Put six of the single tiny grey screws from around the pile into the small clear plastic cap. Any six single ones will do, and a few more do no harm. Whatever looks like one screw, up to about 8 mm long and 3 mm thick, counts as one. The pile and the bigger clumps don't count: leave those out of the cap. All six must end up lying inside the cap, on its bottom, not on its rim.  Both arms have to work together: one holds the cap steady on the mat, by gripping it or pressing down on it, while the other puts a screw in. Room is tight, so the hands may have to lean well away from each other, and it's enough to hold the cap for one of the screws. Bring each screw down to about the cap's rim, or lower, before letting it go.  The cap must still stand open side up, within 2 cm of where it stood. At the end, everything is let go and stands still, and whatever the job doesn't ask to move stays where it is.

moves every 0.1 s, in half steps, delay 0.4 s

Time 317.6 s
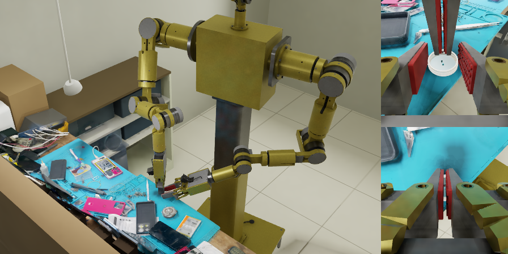C535 R473820588500600502507498600005e446753653 L474820588410543506506500600032e629777598 E500541

hold
hold
R500484500
R500468500
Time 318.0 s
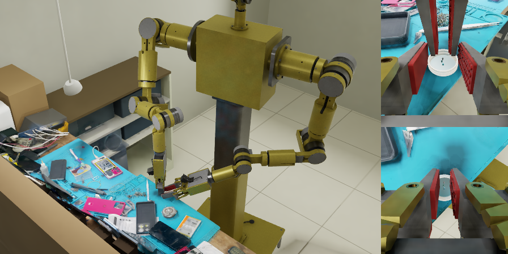C535 R473820588499600502507498600011e446753653 L474820588410543506506500600032e629777598 E500541

R492464498498514501500 L500500500500500500513
R482464495498528501500 L500502500500500500513
R465482489499554498500 L500502500500500500510
R450498484499578498500
R445500485500584500500 L513494499
R447500484497584499500e490496499 L527488497
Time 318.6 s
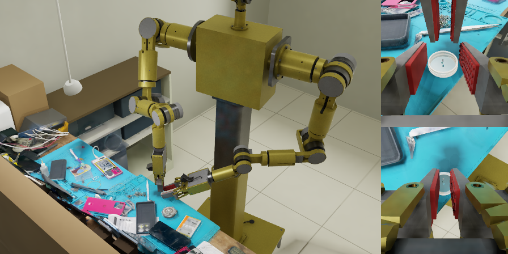C535 R471813588499600502518498598011e447753652 L474820588410543506506500600042e629777598 E500541

R448502485497582499500e481494500 L541480498
R444500486500580500500 L553476498
R459506488500560500500 L557472497
R474512493499540498500 L562468497
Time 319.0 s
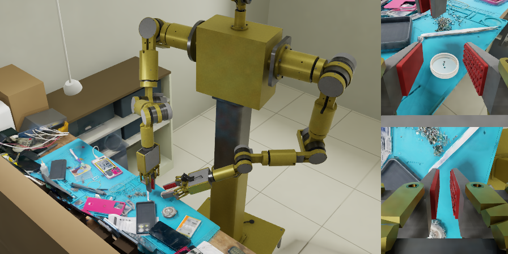C535 R460813584500600501573499568011e448752652 L476818587410542506506500600044e632777598 E500541

R486524497499520498500e476500508 L546474497
R497534499e469500510 L531486500
R494532501 L514494500e510500512
R497530502 Le499502513
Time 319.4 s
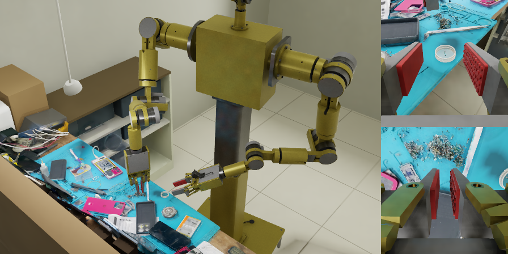C535 R451813582501600500595499530011e446752652 L487812586410542505506501600044e641777598 E500541

R500516500
R499504503e488498500
Re488496500
hold
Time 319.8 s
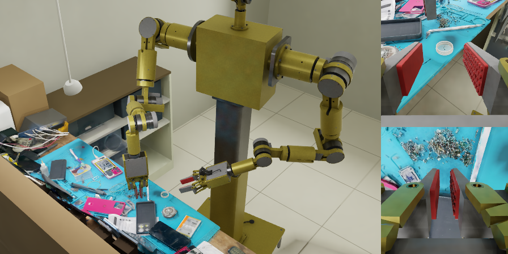C535 R450820581501600500597499524011e443752654 L493810586410543506507501600044e647777599 E500541

hold
hold
R500508496500512500500
R499514494500524500500
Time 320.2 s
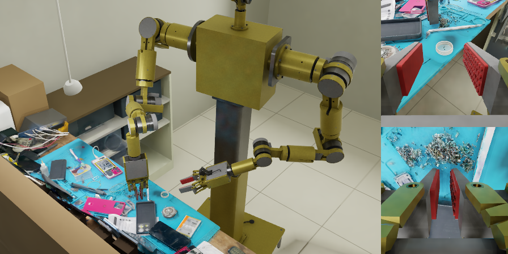C535 R450822582501600501597499524011e442752654 L493810586410542506506501600044e647777599 E500541

R499508498500514500500
R499502503e479494501
R499502503e472492501
R497504502
R498504501
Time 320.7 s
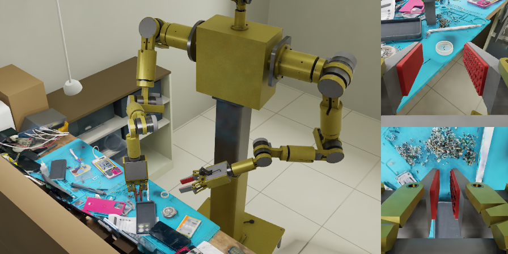C535 R449823581501600500599499514011e442752654 L493810586410542506507501600044e647777599 E500541

hold
Re487494499
Re487492499
R496500500
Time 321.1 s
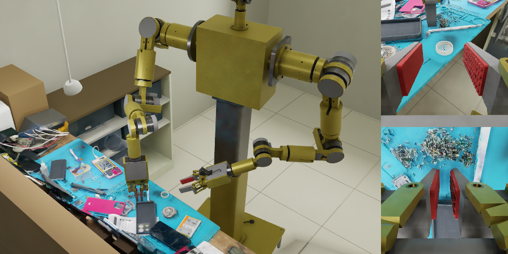C535 R450823581501600500599499514011e440752654 L493810586410542506506501600044e647777599 E500541

hold
hold
hold
R500498500
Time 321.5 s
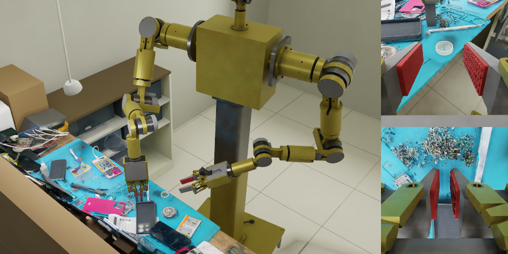C535 R450823581501600499599499514011e438751654 L493810586410542506507501600044e647777599 E500541

R500496500
R499498503
R500500507
R500500504e480494503
R499502503e479490501
R497502502
R498504501
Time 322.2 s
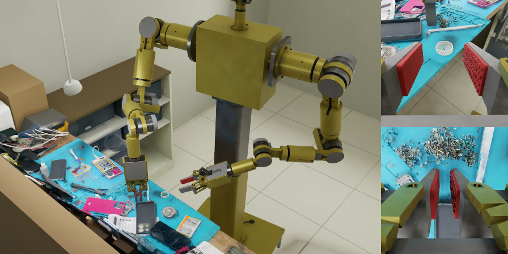C535 R449823581501600499599499514011e437751655 L493810586410542506506501600044e647777599 E500541

hold
hold
hold
hold
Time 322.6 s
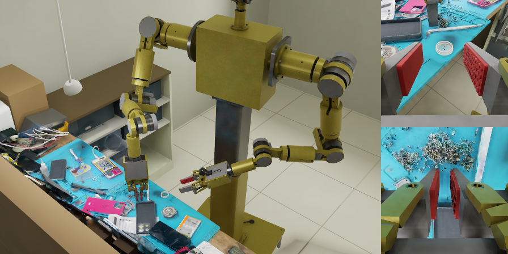C535 R450823582501600500599499514012e436751655 L493810586410542506507501600044e647777599 E500541

R500500500500500500495
R500500500500500500495
hold
R498500501500500500505
R500500500500500500505
R500500500500500500505
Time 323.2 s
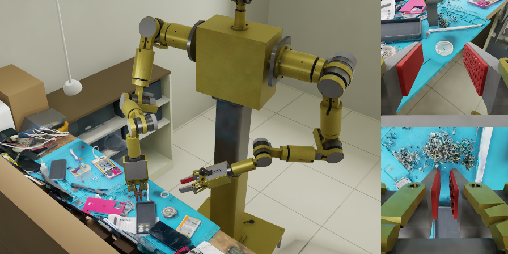C535 R450823582501600499599499514002e436750655 L493810586410542506507501600044e647777599 E500541

R500500500500500500505
R500500500500500500504
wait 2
R500498500
hold
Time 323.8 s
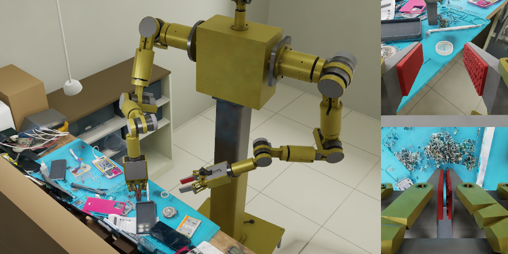C535 R449823582501600499599499514002e435750655 L493810586410542506507501600044e647777599 E500541

R503498493
R503498486
R502498485
R503498486e493484485
R502498492500500500504e490488492
R499500498500500500505
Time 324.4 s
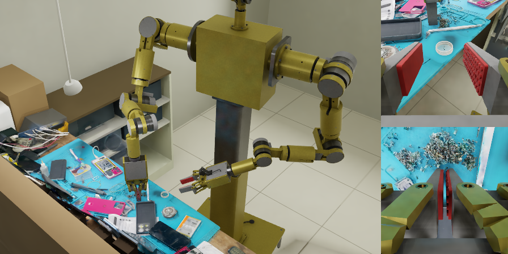C535 R449823581501600500599499514002e435750654 L493810586410542506507501600044e647777599 E500541

R500500500500500500504
hold
hold
R511484503
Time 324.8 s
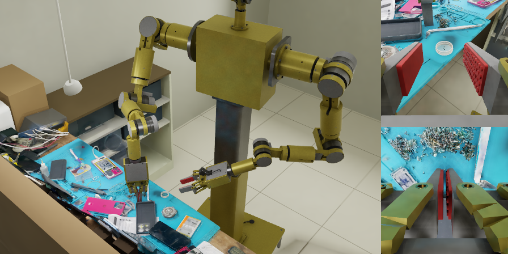C535 R450823579501600500599499514002e435748653 L493810586410542506507501600044e647777599 E500541

R519468504
R557480512
R591494521
R599500523
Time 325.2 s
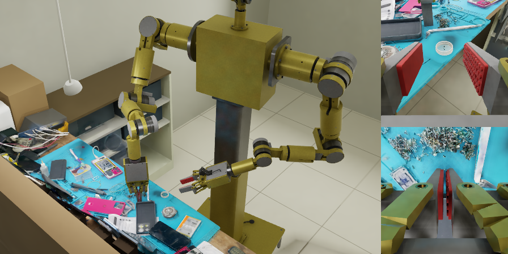C535 R451823579501600500599499514002e436748652 L493810586410542506507501600044e647777599 E500541

R596502522
R566506515
R536510508
R515506505
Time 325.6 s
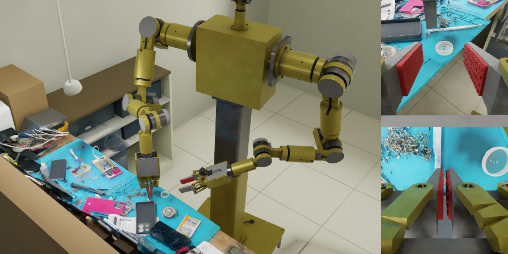C535 R466819583501600500599499513002e442750652 L493810586410542506507501600044e647777599 E500541

R506502501
hold
hold
hold
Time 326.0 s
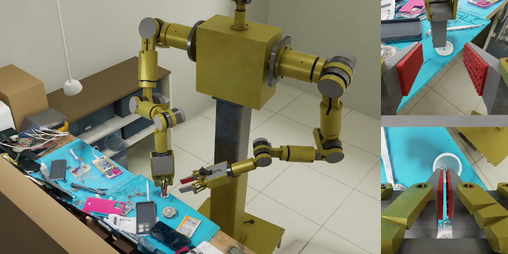C535 R476820586501600500599499514002e447753652 L493810586410542506507501600044e647777599 E500541

hold
R500500500500500500510
R500500500500500500510
R500500500500500500508
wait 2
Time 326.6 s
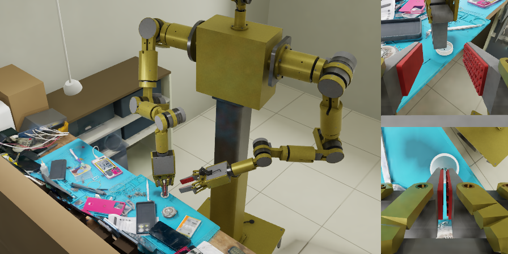C535 R476820585501600500599499514005e447753652 L493810586410542506507501600044e647777599 E500541

hold
hold
R489492497500498500500
R478482495500496500500
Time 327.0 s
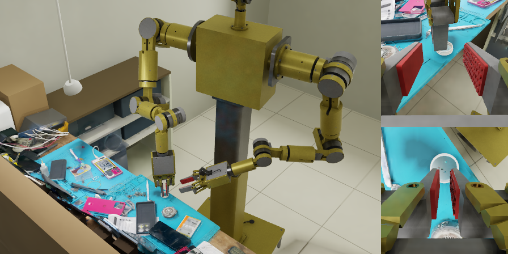C535 R476820585501600500599499514011e447753652 L493810586410542506507501600044e647777599 E500541

R449490490500490500500
R421500483500484500500
R408502482501486502500
R406500481501486502500
R430504487500488500500
R453508496498492501500
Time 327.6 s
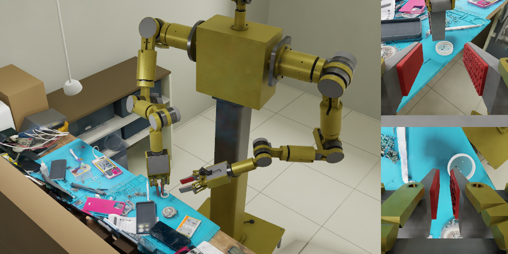C535 R467818584501600500597499522011e442750652 L493810586410542506507501600044e647777599 E500541

R474514504
R489520512
R498514508
R499504503e509506499
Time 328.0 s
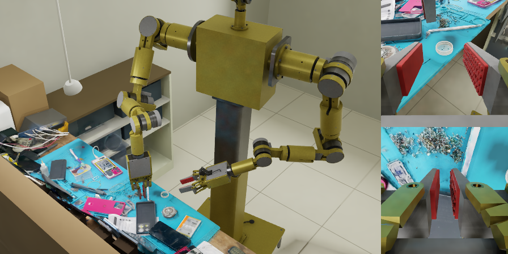C535 R452819581501600500595499531011e434747652 L493810586410542506507501600044e647777599 E500541

hold
hold
hold
hold
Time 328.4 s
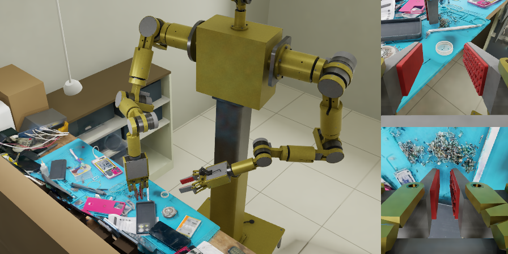C535 R450821582501600500595500531011e432748654 L493810586410542506506501600044e647777599 E500541

R499506503
R500510504
R500506504
R499502506
R499502503
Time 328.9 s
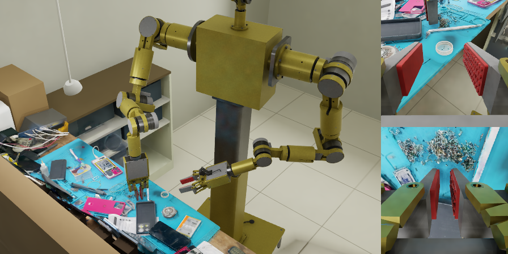C535 R450822582501600500595499531011e433748654 L493810586410542506506501600044e647777599 E500541

hold
R500504500
hold
hold
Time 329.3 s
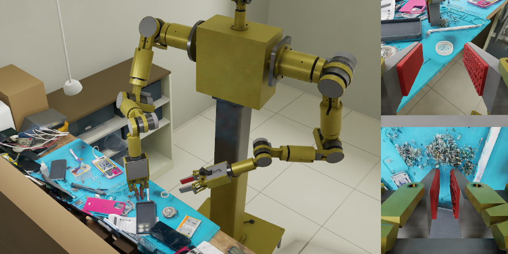C535 R450823583501600500595499531011e433749655 L493810586410542506506501600044e647777599 E500541

hold
hold
hold
hold
R500502500
R500502500500500500496
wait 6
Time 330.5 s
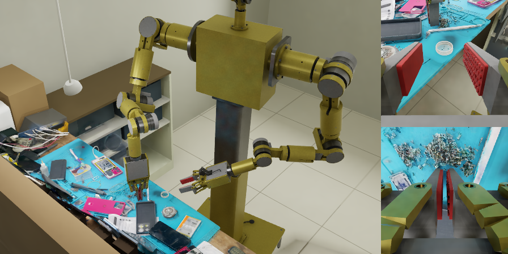C535 R450823583501600499595499531003e433749655 L493810586410542506507501600044e647777599 E500541

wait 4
R500498500
R501492497
R501488494
R501492494
R502498499
hold
hold
R513488501
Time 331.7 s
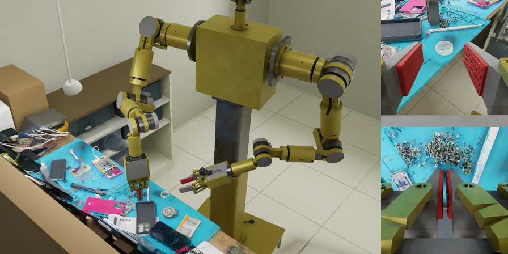C535 R450822582501600499595499531003e433749655 L493810586410542506507501600044e647777599 E500541

R527476502
R564484500
R594496503
R600500506
R599500507
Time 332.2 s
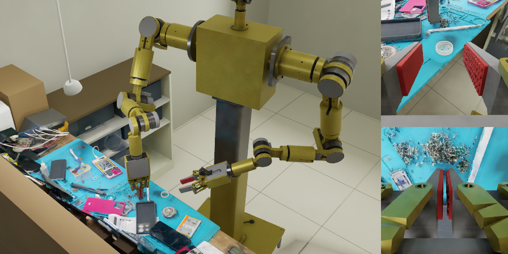C535 R453820583501600500595499531003e436749654 L493810586410542506507501600044e647777599 E500541

R569504504
R537510503e532508499
R514508500e519506500
R507502500
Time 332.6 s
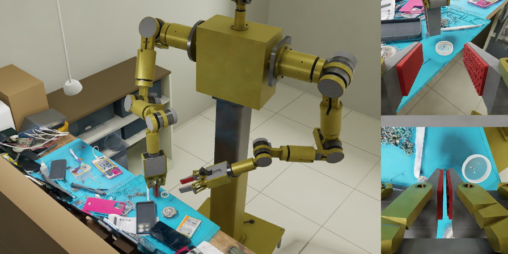C535 R470819583501600499595500531003e443751652 L493810586410542506507501600044e647777599 E500541

hold
hold
R500500500500500500510
R500500500500502500510
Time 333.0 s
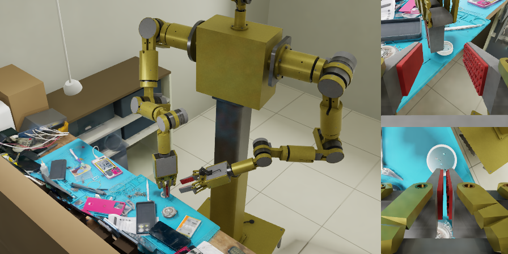C535 R478820584501600499595499531003e449752651 L493810586410542506506501600044e647777599 E500541

R500500500500502500507
hold
hold
hold
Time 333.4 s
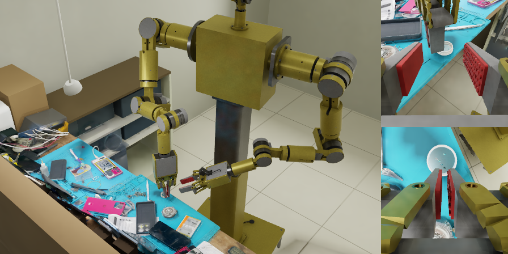C535 R478820584501600499595500531008e449752651 L493810586410542506506501600044e647777599 E500541

R487492499500494500500
R473482495500488500500
R437488490500474500500
R408496485501460502500
R396498485501458502500
R395498483500456500500
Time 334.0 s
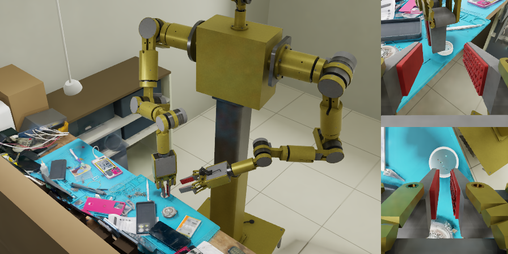C535 R477819584501600500594499534012e447751651 L493810586410542506506501600044e647777599 E500541

R414502490500468500500
R435504494501478502500e480492506
R464514499501488502500e500506507
R489522505
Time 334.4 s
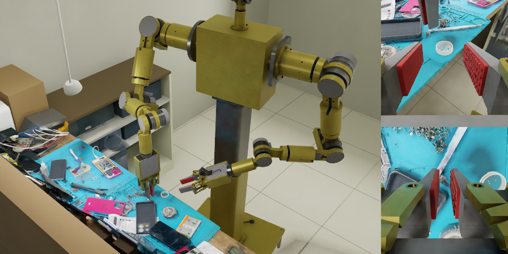C535 R458818581501600501579499562012e436746651 L493810586410542506506501600044e647777599 E500541

R496516505
R498506501
hold
hold
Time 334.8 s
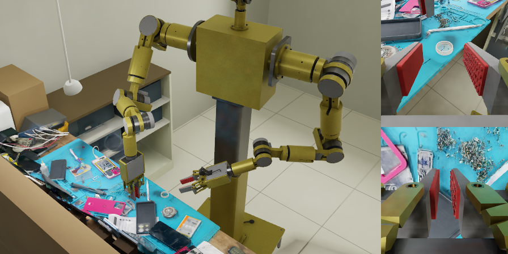C535 R447820579501600500569499572012e430744652 L493810586410542506506501600044e647777599 E500541

hold
R503506501
R504510500
R502506499
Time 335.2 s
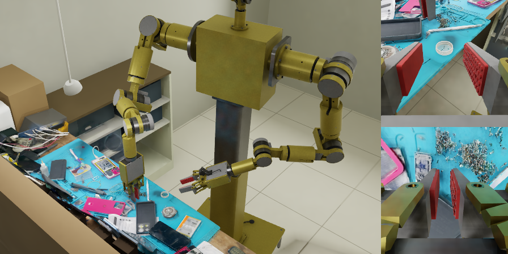C535 R446821580501600501569499572012e430745652 L493810586410542506506501600044e647777599 E500541

hold
hold
hold
R500504500
R500508500
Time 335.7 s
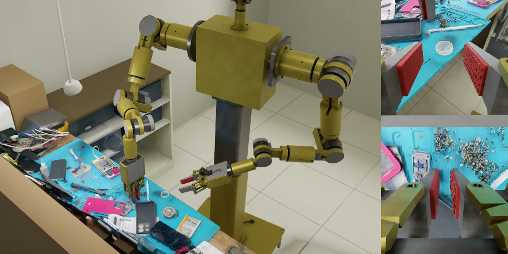C535 R447822580501600501569499572012e431745652 L493810586410542506506501600044e647777599 E500541

R498506501
R501504502
hold
hold
hold
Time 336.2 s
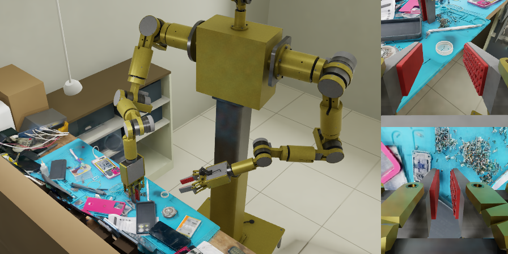C535 R447823579501600500569499572012e431745652 L493810586410542506506501600044e647777599 E500541

hold
hold
R500502500
R500502500500500500495
